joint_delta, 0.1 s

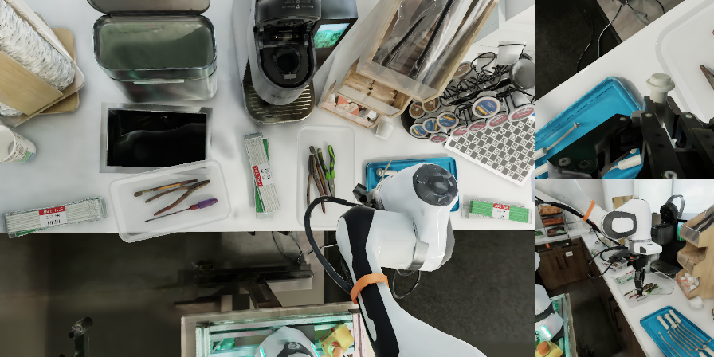R joints -11 -6 -7 -139 -16 129 28, 420 -186 111, -12 -17 -98, 59 78 -21, 15. Camera 447 205 891, 6 -16 -98, -2 -99 16

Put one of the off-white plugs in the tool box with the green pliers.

R522475523473464498459485
